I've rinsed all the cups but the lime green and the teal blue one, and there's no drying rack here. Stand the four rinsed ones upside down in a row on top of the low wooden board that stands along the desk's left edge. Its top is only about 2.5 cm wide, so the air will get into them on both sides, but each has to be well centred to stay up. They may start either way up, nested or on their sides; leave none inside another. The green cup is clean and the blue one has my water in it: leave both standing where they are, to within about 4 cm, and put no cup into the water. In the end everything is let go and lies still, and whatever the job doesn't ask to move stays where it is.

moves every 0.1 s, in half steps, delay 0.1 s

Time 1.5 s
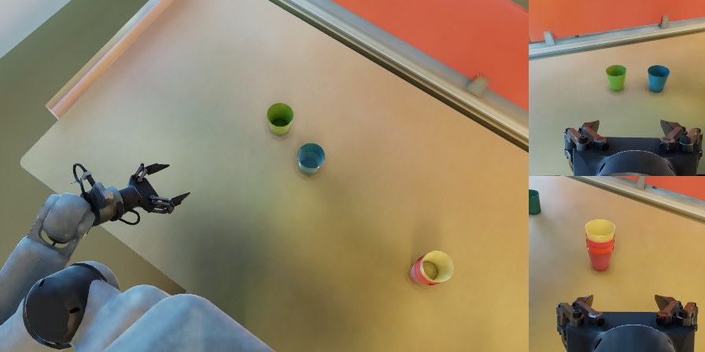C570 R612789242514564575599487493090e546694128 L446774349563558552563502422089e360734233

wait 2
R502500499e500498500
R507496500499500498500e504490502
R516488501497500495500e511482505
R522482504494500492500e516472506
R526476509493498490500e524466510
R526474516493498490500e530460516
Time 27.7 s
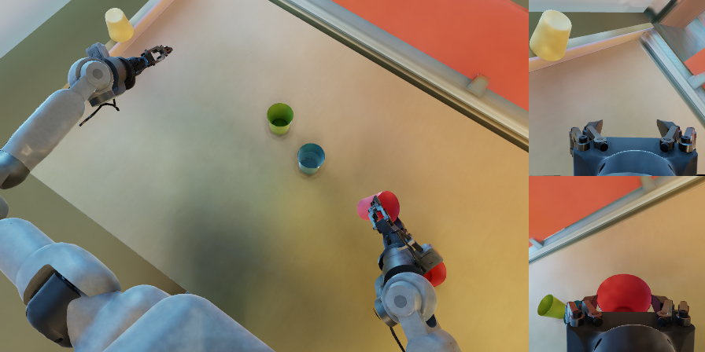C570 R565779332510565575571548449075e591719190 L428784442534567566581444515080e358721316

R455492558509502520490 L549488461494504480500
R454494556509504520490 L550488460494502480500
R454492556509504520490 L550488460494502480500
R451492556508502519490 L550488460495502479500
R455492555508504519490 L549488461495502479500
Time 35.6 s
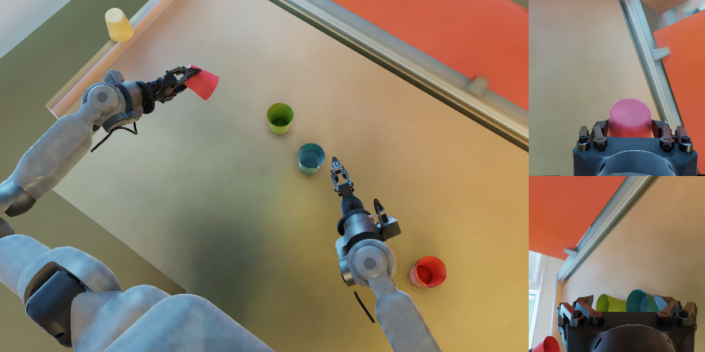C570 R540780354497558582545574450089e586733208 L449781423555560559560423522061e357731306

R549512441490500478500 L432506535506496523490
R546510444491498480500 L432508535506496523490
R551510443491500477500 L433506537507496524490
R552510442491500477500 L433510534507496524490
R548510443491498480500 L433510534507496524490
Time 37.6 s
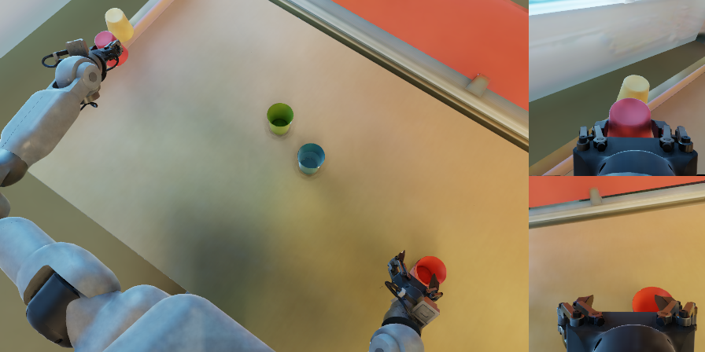C570 R588791298544565563578507438089e589705172 L386789456490563577597489521061e359721318

R529516465494500487500 L462510519504496512490
R521512474494500492500 L476506512502498506490
R517516483497502495500 L482508510501498504490
R518518490497500495500 L482510510502498506490
R516520491 L486512507
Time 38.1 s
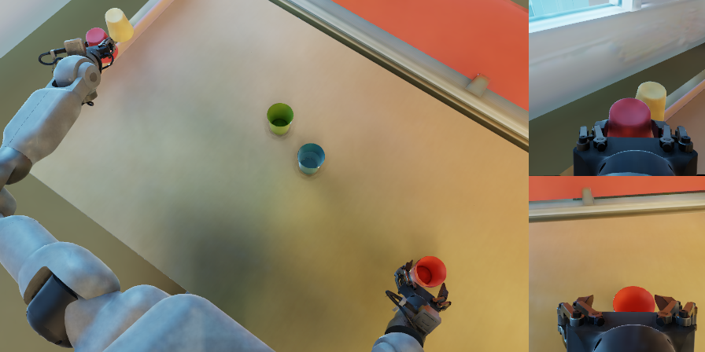C570 R594794293549563561579499438089e588703170 L379790459483560578597497523061e361722319

R511516495498500497500 L490510507502500503490
R509512496 L490506507
R507512495 L493508505499498503490
R508512497 L492506506
R509512496498500497500 L495504506501500502490
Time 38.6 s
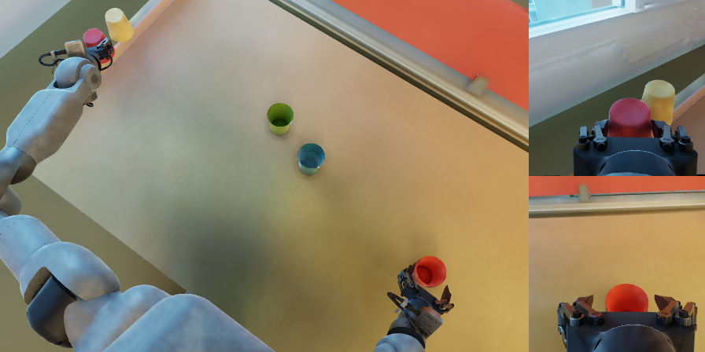C570 R596796292550563560579497438089e588704170 L376793460481559578597500523061e363724320

R509512496 L491506504
R503508498 L497504502
R501506497
R500504500
hold
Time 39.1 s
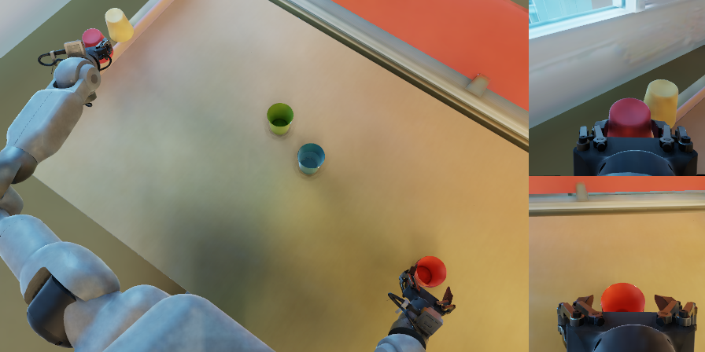C570 R598798292551563559578495438089e588705171 L375793461481559579597501523061e364725321

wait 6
R503520505 L496510519
R507538507 L493516536
R503534505 L493514525
R505526507 L491514516
R505524511 L496518512
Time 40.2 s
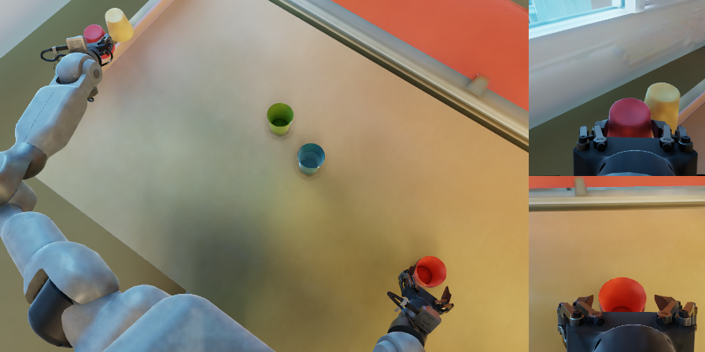C570 R599803293551563559579495438089e589708173 L374796466481558579597501523061e368728324

R507522510 L498520508
R503520508 L496516505
R505516507 L497512502
R503514505 L498512501
R502506503 L500508500
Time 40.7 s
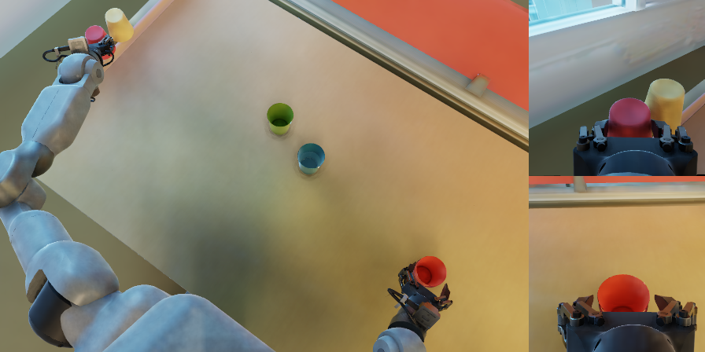C570 R600808295551563559579495438089e589711175 L374800468481559579597501523061e372730326

R502506503 L500506500
R503508505 L500506500
R502508503 L500508500
R502508503 L500506500
R502508503 L500506500
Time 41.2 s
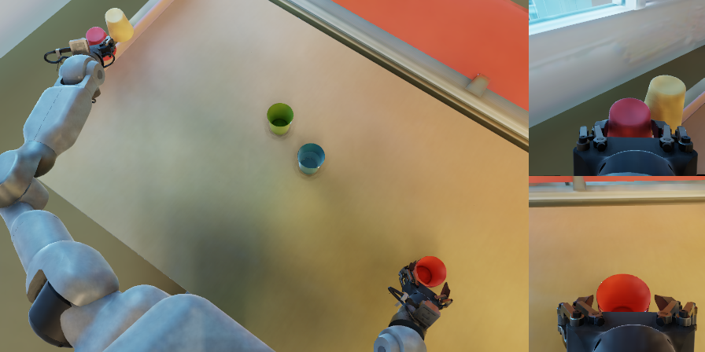C570 R601810296551563559579495438089e589712176 L374801468481559579597501523061e372731326

R501504502502500499470 L500506500500500500520
R498500501502500499470 L501506497498500501520
R499502498500500500479 L501504497498500501515
R499502498498500501484
R499502498498500501484
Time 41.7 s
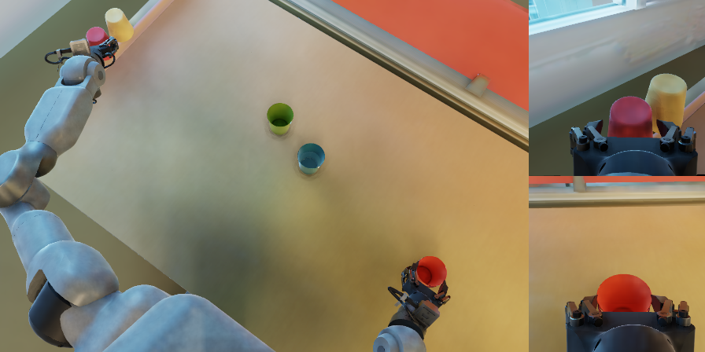C570 R602810296551562560579495438075e589712177 L374802468480559579597501524079e372731326

R499500498500500500484
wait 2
R500472500 L505482482
R500444500 L508466465
R506420505 L513456459501502497500
R507414507 L519458458500504493500
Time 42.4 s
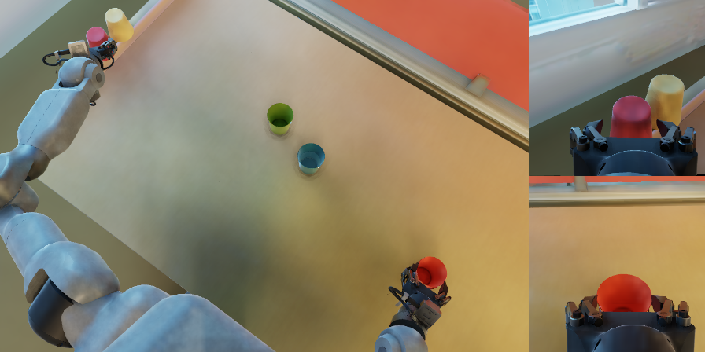C570 R600805295550563559579495439075e589709175 L374798463480559578597501524079e367728323

R505416507504502499490 L528466456498508487500
R503416508505502504490 L534472457497508482500
R485430520510500510490 L538478457496508481500
R468442532515500514490 L541482454496508481500
R451460539514502517490 L543484456496508481500e471476469
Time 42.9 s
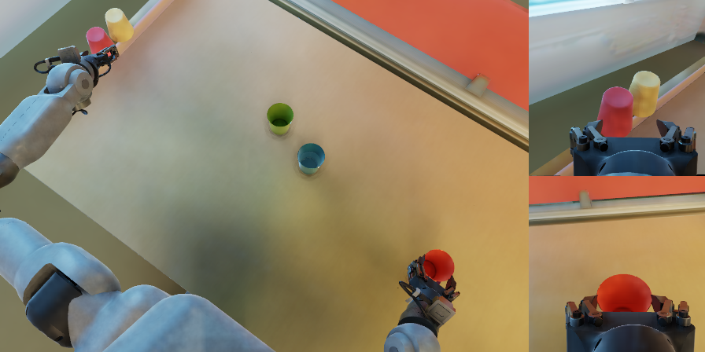C570 R597789298547564561578502438075e589703171 L382791452493563577597487519079e356717315

R445470540513502518490 L545488457496510481500e476490465
R439476545513500518490 L543488456497508478500
R441480545513500518490 L543490456495508479500
R439484545514500520490 L543490456496508481500
R439484545515500519490 L544488458498506480500
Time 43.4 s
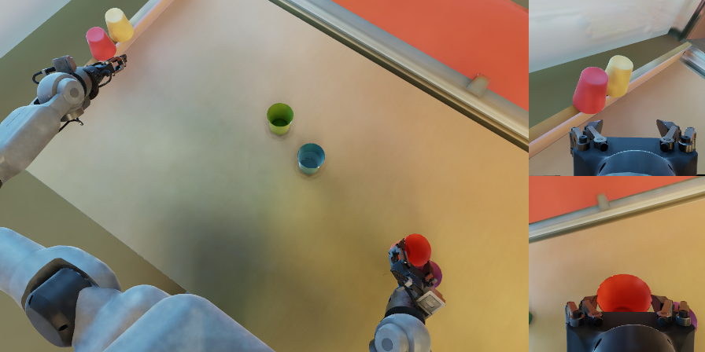C570 R582784307536566566575521438075e590706175 L393788441511566575595470512079e350714307

R436488544514500520490 L545490457497506478500
R435492543511500519490 L545488457495508479500
R435490543513500518490 L544486458495508479500
R435490543514500520490 L542486459497506478500
R434492541512500521490 L542488459497506478500
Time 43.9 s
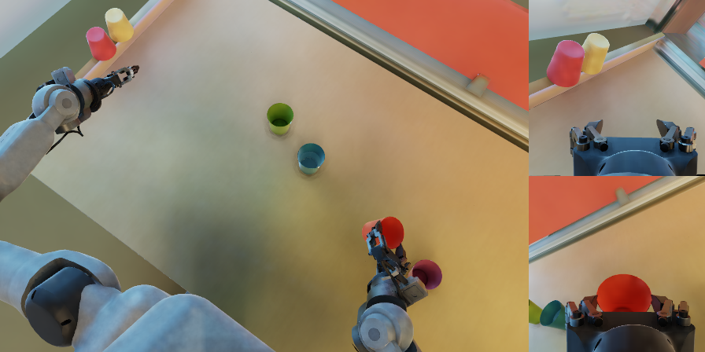C570 R566783317526563573569541440075e590713181 L405785430528565571588453508079e348719298

R436490542512500521490 L544490458496508481500
R438490540514500520490 L542486459496508481500e491496477
R441492541513500518490 L542488459495506479500e490492478
R438494540511500519490 L539490458496506481500
R438492540512502521490 L543488456496508481500
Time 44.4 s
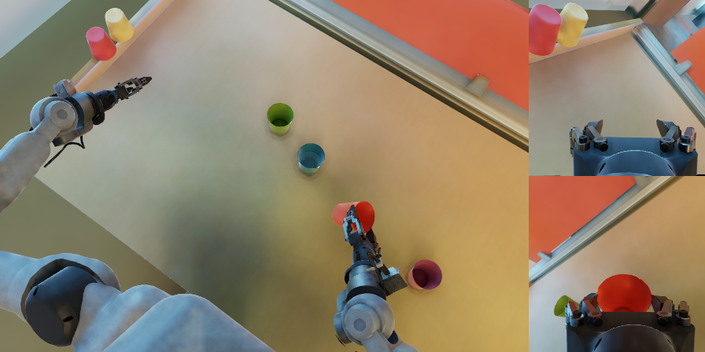C570 R550781327515559579560558445075e589721189 L416783419544560566578438504079e346721291

R438492540512502521490 L543488456495508479500
R438494540512500521490 L542486459497506478500e491490484
R438492540512500521490 L539490458495506479500e490482485
R440494539511502519490 L541492457495508482500
R438492540512502521490 L542488459496508481500
